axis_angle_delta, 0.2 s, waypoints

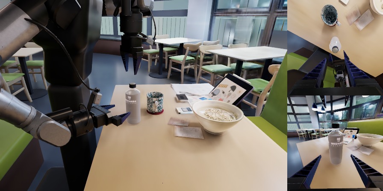R 171 -95 96, 70 71 0, 71 -70 0, 103. L 221 -45 254, 2 1 -100, 58 -82 0, 65. Camera 254 -821 468, 2 92 -39, 100 -3 0

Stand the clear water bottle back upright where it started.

done
